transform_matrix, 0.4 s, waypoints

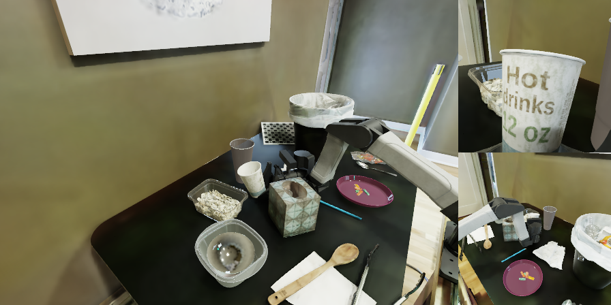R 538 52 23, 57 82 -3, 82 -57 5, 63. Camera 138 604 546, 62 -63 -46, -72 -69 -3
matrix: -0.019 0.823 0.568 0.538 0.054 -0.566 0.823 0.052 0.998 0.047 -0.034 0.023; gripper: 0.063

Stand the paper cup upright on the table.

matrix: -0.042 0.817 0.575 0.539 0.050 -0.573 0.818 0.052 0.998 0.063 -0.017 0.019; gripper: 0.061
